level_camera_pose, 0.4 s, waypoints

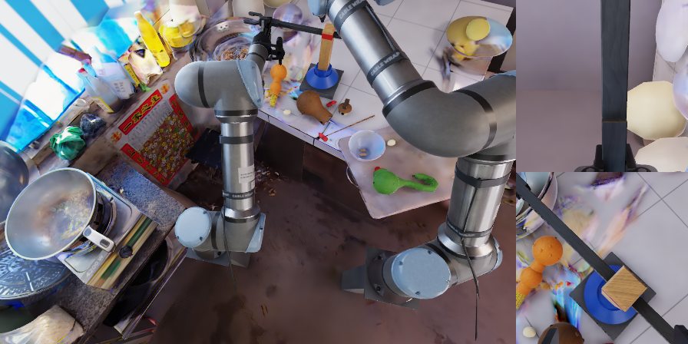R 187 609 840, -12 94 33, 94 0 35, 88. L -34 713 987, 26 0 97, 1 100 -1, 17. Camera 973, -10 91 41, 99 11 0
R547652460488594533594500535088 L492678497526500597501600499017

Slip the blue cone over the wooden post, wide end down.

L521678483526500597501600500000
